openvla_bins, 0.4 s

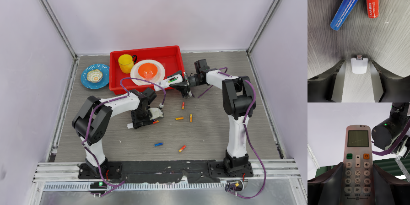R 85 -102 949, -98 21 3, 17 85 -51, 47. L -92 110 1019, 4 49 87, 20 85 -49, 43. Camera 947, -4 -50 -86

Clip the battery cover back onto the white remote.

128 128 128 128 128 128 104 129 126 124 128 128 129 53
